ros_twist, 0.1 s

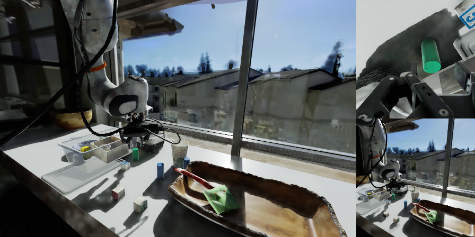R 598 123 85, 22 29 -93, -80 61 0, 56. Camera 89 -414 389, 84 49 -22, 51 -86 2

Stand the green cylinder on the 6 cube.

twist: {linear: {x: 0.011, y: 0.014, z: -0.042}, angular: {x: 0.00, y: 0.00, z: 0.00}}
gripper: {position: 0.056}
